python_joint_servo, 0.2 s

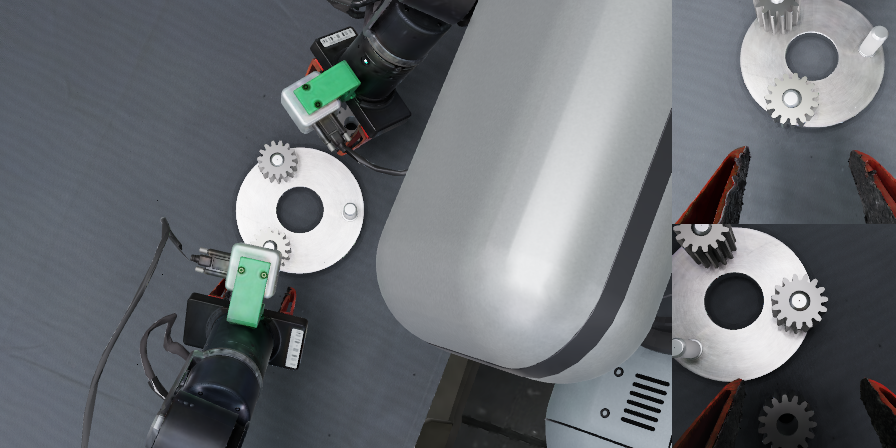R joints 4 132 -35 -60 -72 44, 293 -119 66, 31 41 -86, 81 -59 1, 59. L joints -10 136 -44 41 56 -13, 290 69 75, 9 -58 -81, -99 -15 0, 51. Camera 189 119 960, 6 -16 -99, -93 -36 0
right.servo_j([0.077, 2.306, -0.607, -1.053, -1.263, 0.768])
right.gripper.move(0.059)
left.servo_j([-0.166, 2.367, -0.773, 0.719, 0.971, -0.224])
left.gripper.move(0.051)

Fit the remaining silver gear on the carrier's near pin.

right.servo_j([0.066, 2.276, -0.595, -1.054, -1.241, 0.740])
right.gripper.move(0.060)
left.gripper.move(0.052)
